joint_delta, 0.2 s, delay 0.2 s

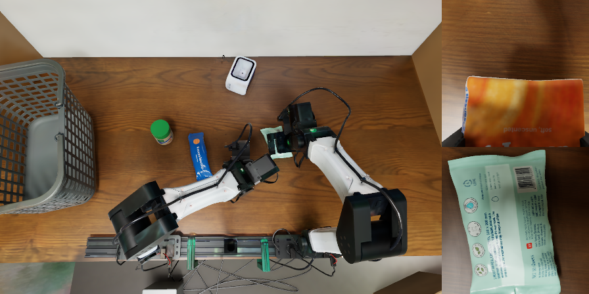R joints 8 90 55 -35 0 1, 334 -198 80, 35 5 -94, 15 -99 0, 97. L joints -60 103 66 -36 -24 -58, 247 -40 72, 48 -2 -88, 1 -100 3, 50. Camera 19 18 871, 35 0 -94, -1 -100 0

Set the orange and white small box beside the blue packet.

R500500500500500500501 L487538455570485492495
